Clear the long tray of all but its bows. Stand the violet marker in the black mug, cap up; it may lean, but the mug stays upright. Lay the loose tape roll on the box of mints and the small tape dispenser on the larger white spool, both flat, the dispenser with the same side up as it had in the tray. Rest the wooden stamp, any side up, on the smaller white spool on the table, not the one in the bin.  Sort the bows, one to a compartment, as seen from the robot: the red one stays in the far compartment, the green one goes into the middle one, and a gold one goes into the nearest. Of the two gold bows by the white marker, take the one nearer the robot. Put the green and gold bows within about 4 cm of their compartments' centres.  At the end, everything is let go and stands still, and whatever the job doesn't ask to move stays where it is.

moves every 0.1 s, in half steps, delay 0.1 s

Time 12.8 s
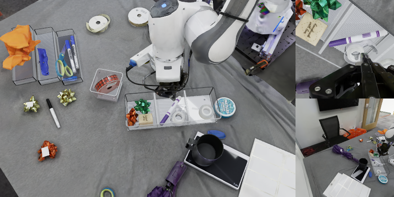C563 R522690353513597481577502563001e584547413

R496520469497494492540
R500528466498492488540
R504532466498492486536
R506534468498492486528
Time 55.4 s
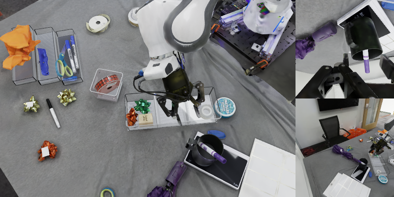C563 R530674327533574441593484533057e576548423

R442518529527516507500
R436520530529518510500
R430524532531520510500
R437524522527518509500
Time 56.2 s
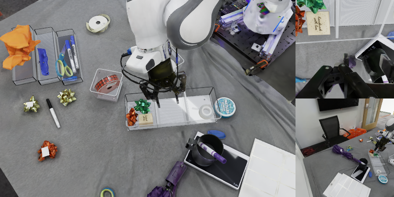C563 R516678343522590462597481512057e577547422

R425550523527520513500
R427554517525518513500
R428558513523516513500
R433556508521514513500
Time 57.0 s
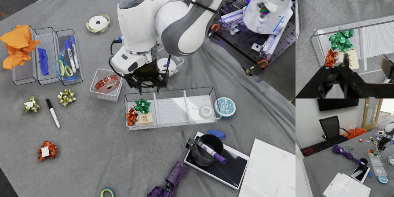C563 R502686356511598483599487491057e575551417

R462536485507504511500
R464534483505504509500
R464532483505502509500
R466532484505502509500
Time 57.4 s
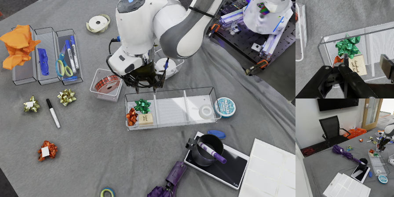C563 R499689359509599487599489487057e574553415

R466534484505502509500
R468532482503502508500
R472530478501500508500
R475528475501498508500
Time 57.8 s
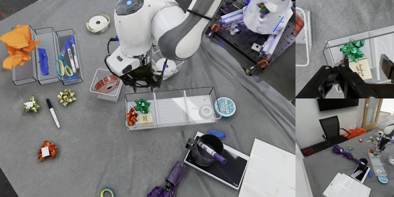C563 R497690360508599489598491485057e573553414

R479524473499498508500
R479524473499498508500
R479522473499498506500
R481522473499498506500
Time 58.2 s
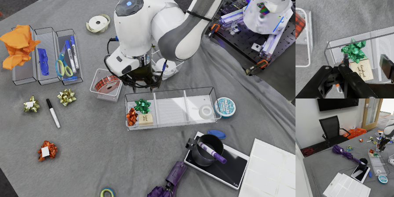C563 R496690360507599489598492485057e573554414

R483522478
R488518484
R491510493
R496502498
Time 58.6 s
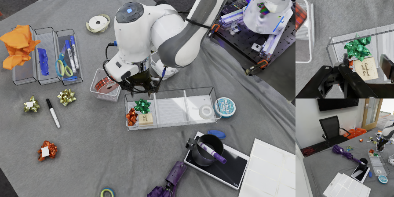C563 R495693357505599489599493486057e571556412

R498496502
R502492502
R504494502
R506494503
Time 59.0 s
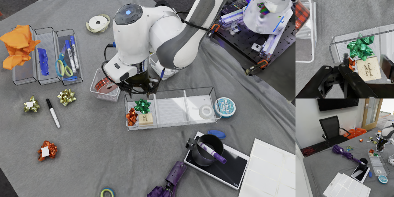C563 R493694356504599489599494486057e571557411

R506494503
R506494503
R506494503
R506494503
R506496503
R508496503
R508498503
R508498503
R506498503
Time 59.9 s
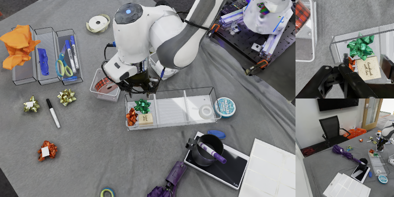C563 R493693356504599489599494486057e571557411

R506500503
hold
hold
hold
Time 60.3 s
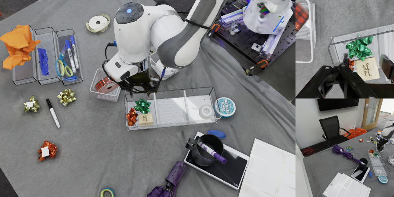C563 R494693357505599489599494486057e571556412

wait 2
R497512492500506496500
R494526483501512492500
R491538479499514492500
R487548474499512492500
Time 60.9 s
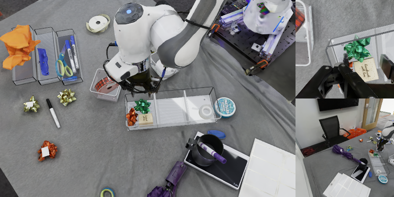C563 R495694357506599490598492483057e571557411

R485556476499510494500
R487560478497506496500
R487554478496504498500
R486548480496504500500
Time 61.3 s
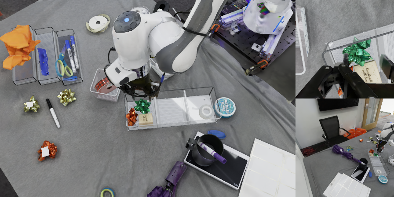C563 R496700356509599491597489480057e569560410

R484542480496504501500
R483540478494504501500
R483538478494504503500
R482540480494504503500
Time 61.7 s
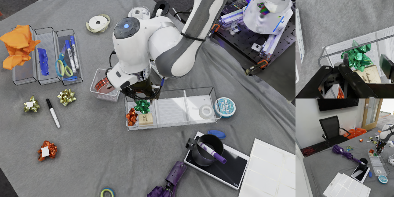C563 R497703356510599492597488480057e568562409

R482534482494504503500
R482534482494504503500
R482532482494504503500
R484534484494502503500
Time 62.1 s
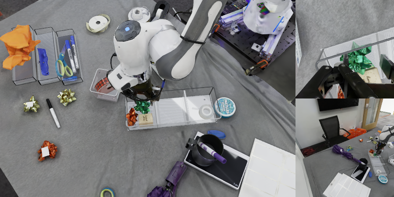C563 R497705356510599492597488479057e567563408

R488536484494502503500
R488536484494502503500
R488534484496502503500
R490530485
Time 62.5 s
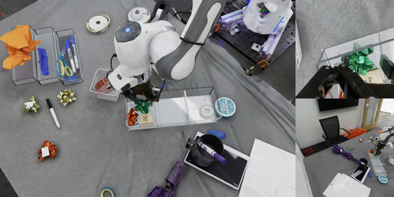C563 R497706356510599491597489479057e566564408

R490526485
R490524485
R490524485
R490522487496502501460
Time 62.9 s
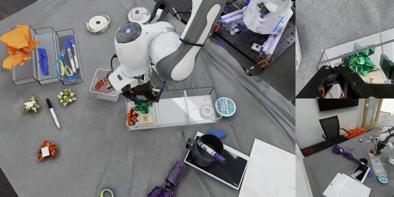C563 R497708355509599491597489478057e566565407

R489516491496500501460
R489508493498498502460
R492500497498498500460
R498498500500498500465
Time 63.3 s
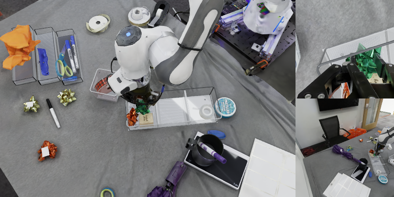C563 R496710354508599489597489478035e565567407

R500498502500498500466
R502498502500498500466
hold
hold
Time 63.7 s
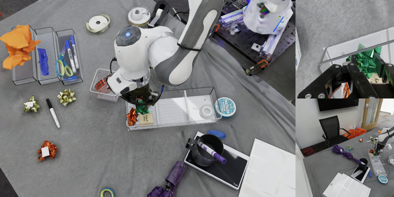C563 R496710354508599489597489479034e565567407

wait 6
R509496509
R516492514
R522484521
R529476526
R527450524
R524424519
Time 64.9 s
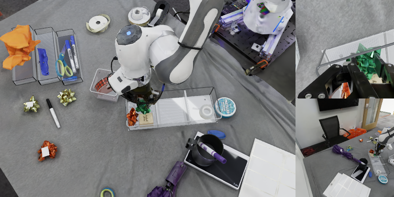C563 R497709356509599489597489479034e566564408

R525400513
R531388514
R555398509502514498490
R576414503504528499490
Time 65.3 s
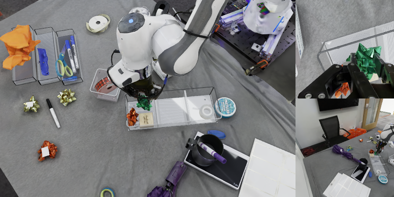C563 R498697355508599487597490478034e571558410

R599442498504538499490
R612464492506544499490
R599478494504542500490
R587496497504540502490
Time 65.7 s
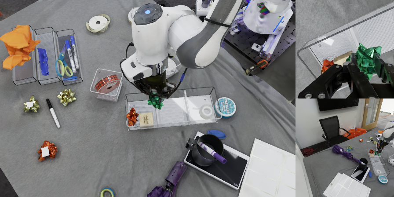C563 R510691352508599487593488464034e578551412

R575508499502540502490
R554530503502532502490
R536544504501522504490
R519536506501514504490
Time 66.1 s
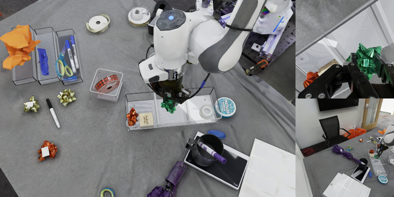C563 R521695350506599487586488450033e582550410

R508542503501510504490
R502542498500508502490
R500540496500506502490
R499534494
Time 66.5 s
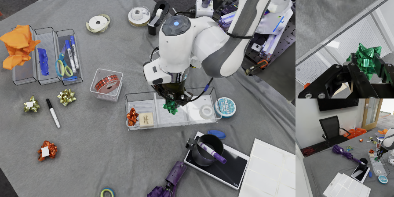C563 R522700351505599487585489448033e581551409

R495530495
R493524493
R491520493
R493520493
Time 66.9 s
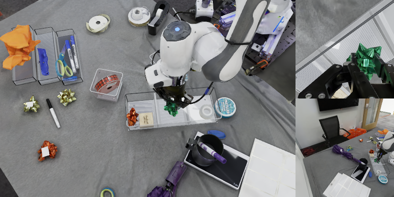C563 R523705352505599488584489447033e579554407

R493520493
R493520493
R493514493
R493510493
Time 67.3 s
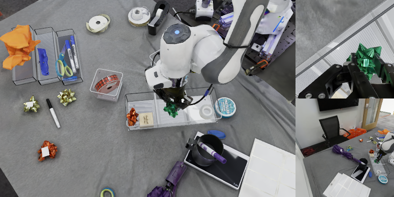C563 R523708352505599488584489447033e578555406

R491504493
R491502493
R491500493498500502539
R493500493498500502539
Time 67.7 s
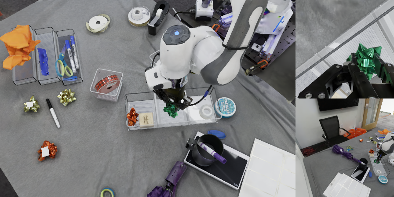C563 R523708352505599488584489447033e577556406

R495502493498500502539
R497502496500502502531
R498502498500500500522
R500502500500500500513
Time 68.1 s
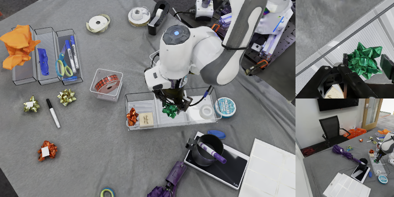C563 R522708351504599487584490447067e577556406

hold
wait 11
R501478504
R501456506
R499430510
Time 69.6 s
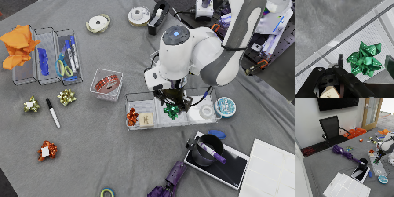C563 R522708351504599487584490447071e577556406

R502410516
R500404520504498499505
R500406520506494499505
R495426511509482505500
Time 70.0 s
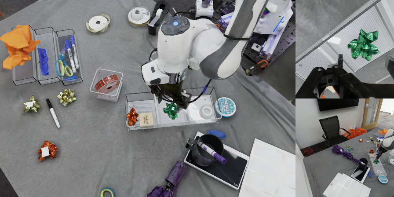C563 R518697350502599484585490448077e580551409

R492446503511472511500
R489470495512464516500
R483484490514458516500
R472494484516454518500
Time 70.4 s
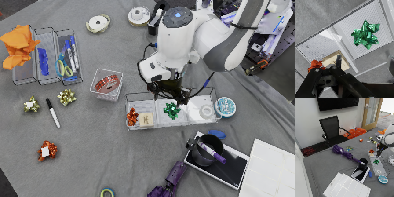C563 R516691348498599487592497461077e583549411

R460502479516454520500
R453514474516452520500
R447524469516454520500
R454524478514466516500
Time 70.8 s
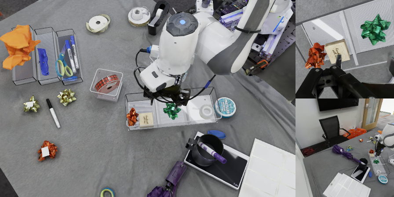C563 R512690344491599490598507483077e583550409

R456526478512470516500
R458524481512474514500
R460522481512476514500
R464520483510478513500
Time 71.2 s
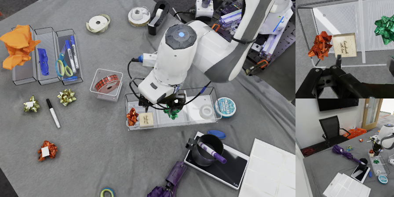C563 R508693341487599493599512496077e581554405

R469516488509484511500
R473514491509486509500
R473512493509486509500
R473512491509486509500
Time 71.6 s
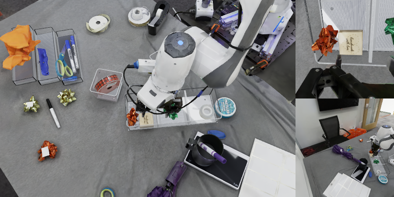C563 R505695339485599493599515503077e579556403

R473512491509486509500
R477512493509488509500
R480510496507492507500
R484506500507494507500
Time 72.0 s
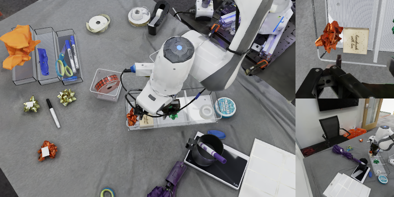C563 R503696337484598494598517508077e579558402

R486504502505496507500
R488502502505496505500
R488502502505496505500
R490502503505498505500
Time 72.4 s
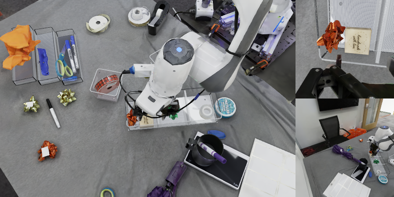C563 R502697337482598495598518510077e579559401

R494502501
hold
hold
hold
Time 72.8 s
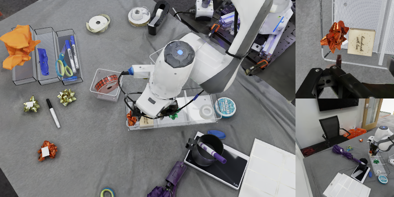C563 R501697337481598496597520512077e579559400

hold
hold
hold
hold
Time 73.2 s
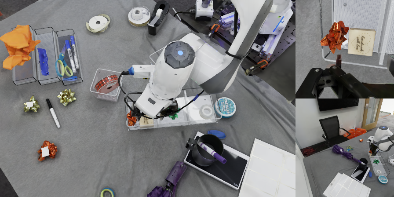C563 R501697337480598496597520510077e579559400

hold
R504512502
R504524502498502498500
R504534500
R502540498498504500500
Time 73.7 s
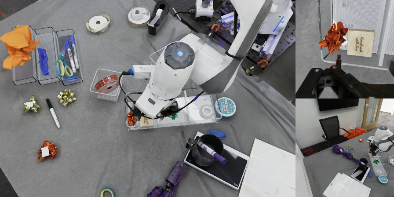C563 R502698338481598497598519510077e579560399

R499538496
R497534492
R495528489
R495524489
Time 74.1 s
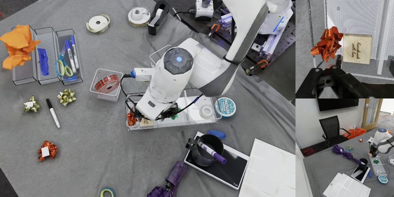C563 R502704339482598498598518509077e577563398

R495516489494500501500
R497514490494500501500
R497514490494500501500
R497514490494500501500
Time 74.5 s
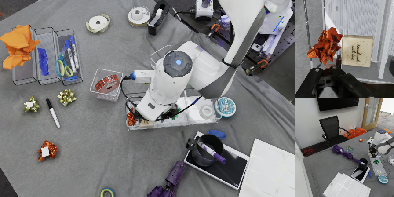C563 R502706339482598498598518509077e577564397

R497516490494500501500
R497518490494500501500
R497518490494500501500
R497514490494500501500
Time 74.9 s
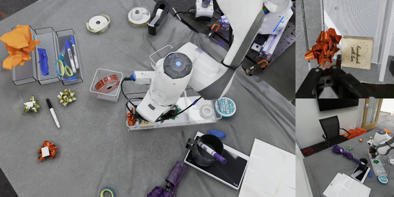C563 R502708339482598499598519509077e576565396

R497508490494500501500
R497504490494500501500
R497502490494500501500
R499504492
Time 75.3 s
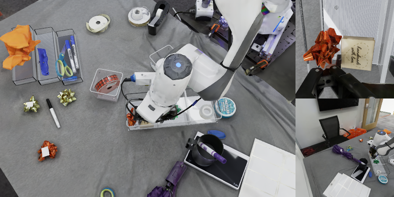C563 R502709338481598498598519509077e576566396

R500504496
hold
hold
hold
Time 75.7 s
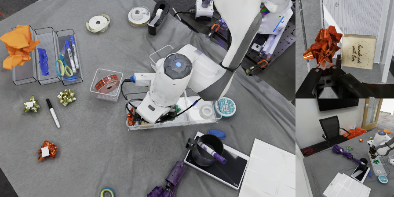C563 R501709338481598496598520508077e575566396

hold
hold
hold
hold
hold
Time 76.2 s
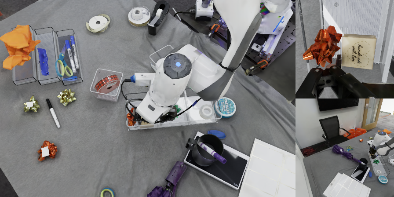C563 R502709337481598496598519508077e575566396

R500500500
R500502498
R500504498
R498508498
R498510498
R498512498
R496512498
R496512498
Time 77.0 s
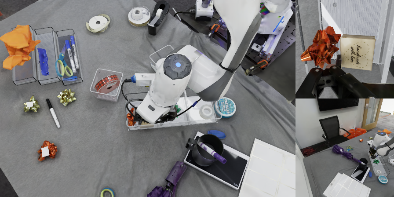C563 R502710337481598496598519508077e575567396

R496512498
R498510498
R502510502
R505510507
R507510509
R510510513
R514510516
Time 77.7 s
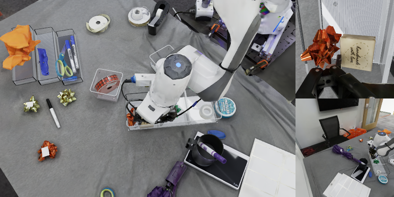C563 R502710337480598495598520508077e575567396

R518510520
R519510525
R523508527
R523508527
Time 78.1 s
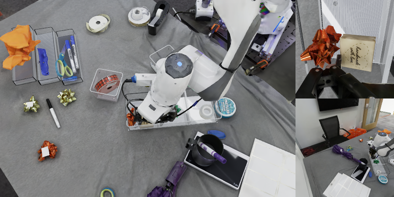C563 R502710337479598494597521508077e575567396

R523508527504500497500
R523508527504500497500
R519506525504500497500
R519506525504500497500
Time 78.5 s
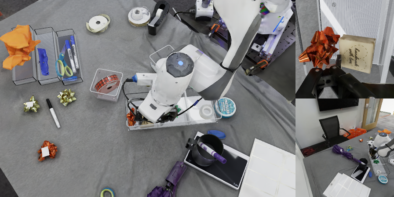C563 R502711338479598494597521508077e575567396

R519506525504500497500
R517506522504500497500
R514506518504500497500
R510506515
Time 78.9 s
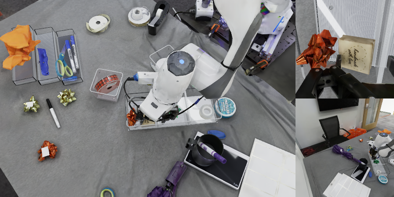C563 R503710339480598494598520508077e575566396

R509506511
R507506511
R507506509
R505506509
R505506509
R504506513
R504506517
R504506519
R503506523
